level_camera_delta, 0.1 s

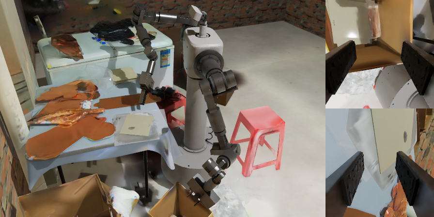R -132 986 1516, -23 64 -73, -20 -77 -61, 37. L 161 1278 997, -32 90 30, -64 -44 63, 52. Camera 1056, 0 56 83, 100 0 0

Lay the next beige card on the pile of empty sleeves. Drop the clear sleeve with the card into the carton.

R476450544502518499506 L517457480508500509507
